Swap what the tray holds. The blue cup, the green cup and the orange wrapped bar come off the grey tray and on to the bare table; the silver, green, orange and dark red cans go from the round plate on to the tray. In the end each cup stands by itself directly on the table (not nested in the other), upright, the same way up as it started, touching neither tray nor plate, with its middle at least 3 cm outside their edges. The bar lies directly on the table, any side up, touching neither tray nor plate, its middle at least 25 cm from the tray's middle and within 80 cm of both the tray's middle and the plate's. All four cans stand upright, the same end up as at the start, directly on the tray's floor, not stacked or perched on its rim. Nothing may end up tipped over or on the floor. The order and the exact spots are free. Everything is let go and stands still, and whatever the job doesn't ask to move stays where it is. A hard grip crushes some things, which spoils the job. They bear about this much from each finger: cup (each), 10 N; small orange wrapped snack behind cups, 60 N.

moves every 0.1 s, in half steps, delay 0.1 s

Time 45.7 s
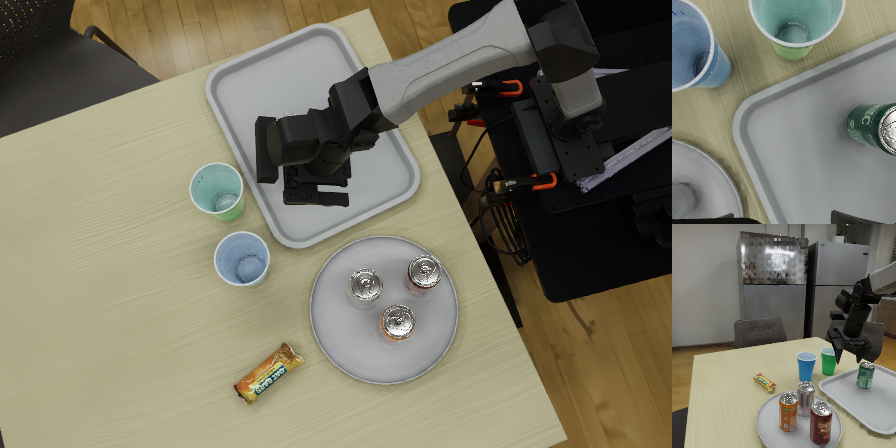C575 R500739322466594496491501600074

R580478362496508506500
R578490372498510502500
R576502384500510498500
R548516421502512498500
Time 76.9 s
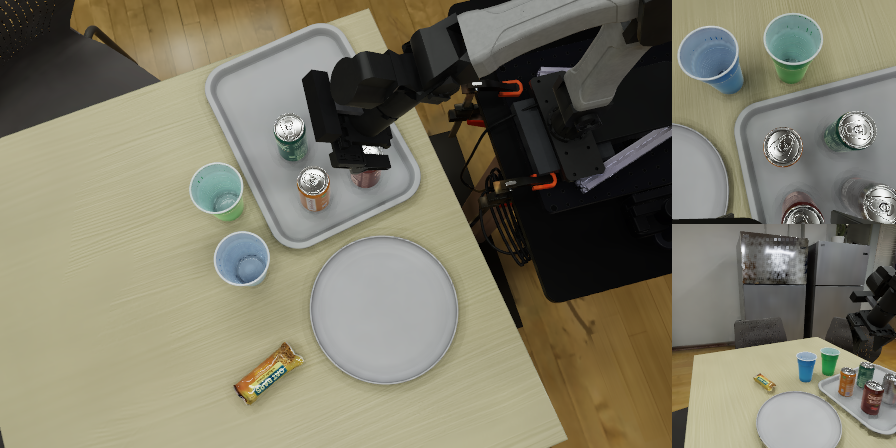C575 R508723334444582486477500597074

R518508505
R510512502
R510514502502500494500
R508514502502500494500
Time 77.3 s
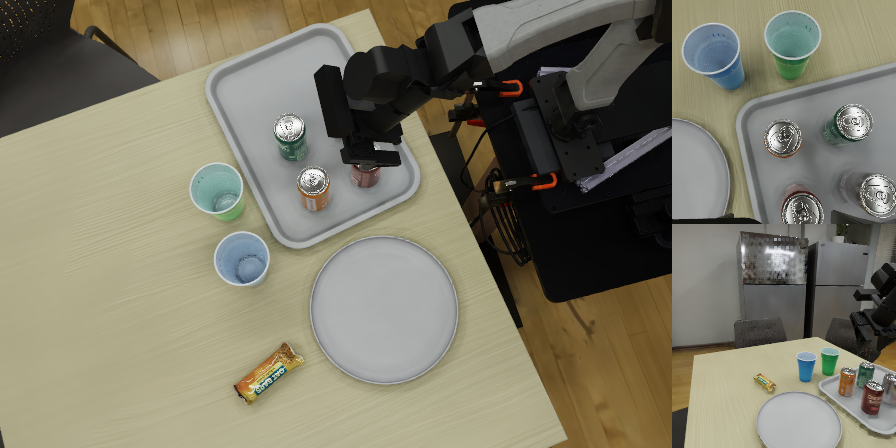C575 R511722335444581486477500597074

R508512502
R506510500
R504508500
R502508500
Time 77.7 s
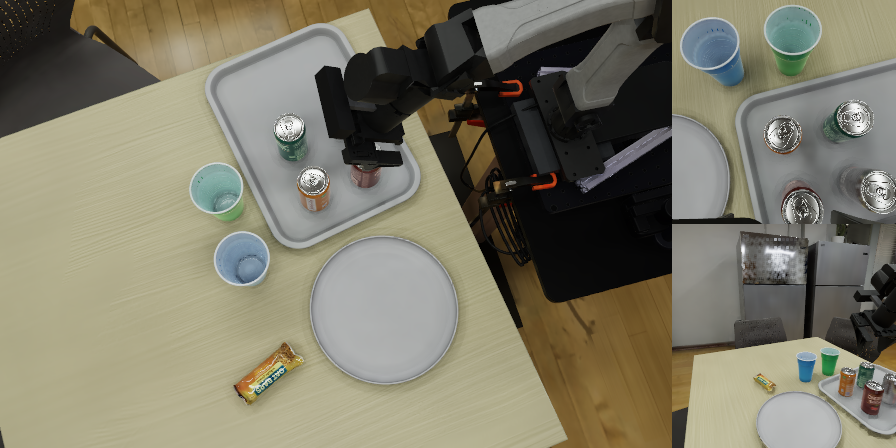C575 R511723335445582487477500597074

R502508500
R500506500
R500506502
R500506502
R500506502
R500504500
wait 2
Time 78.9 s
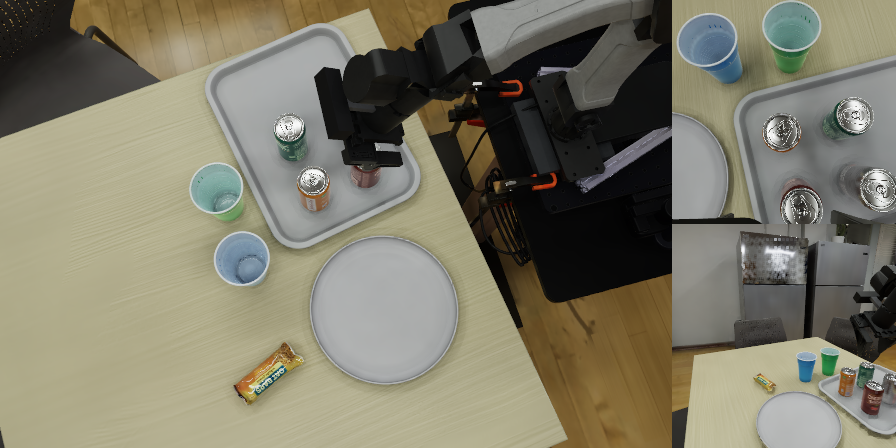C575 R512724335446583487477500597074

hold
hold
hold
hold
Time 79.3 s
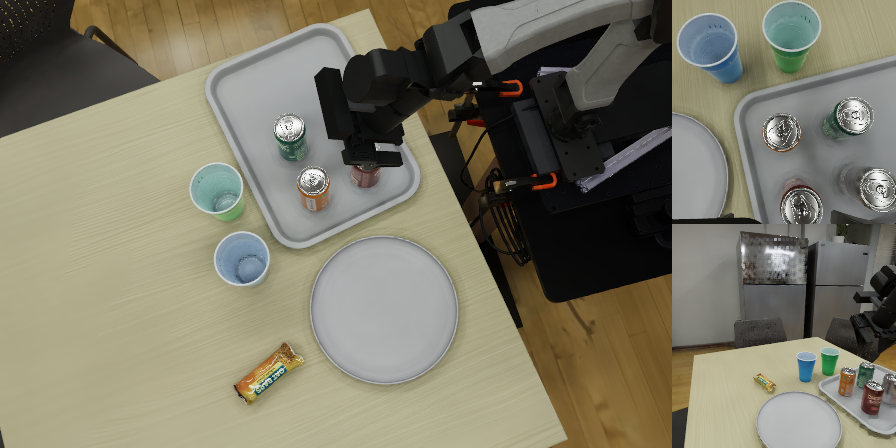C575 R512724335446583487477500597074

hold
hold
hold
hold
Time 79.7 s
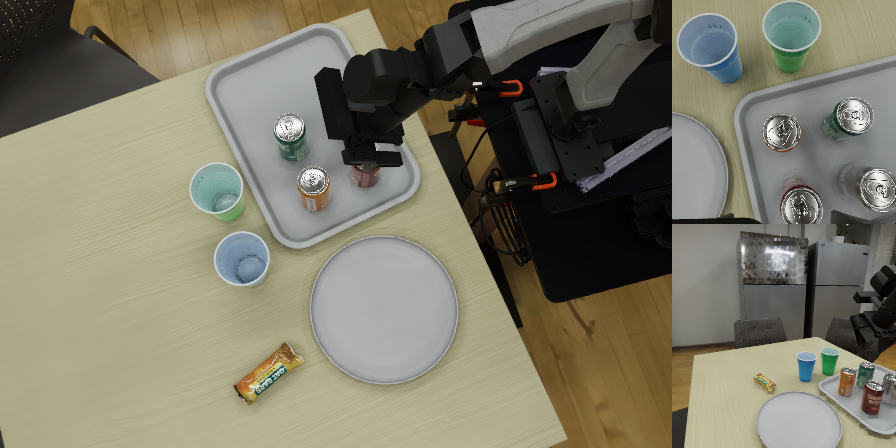C575 R512724335446583487477500597074

done
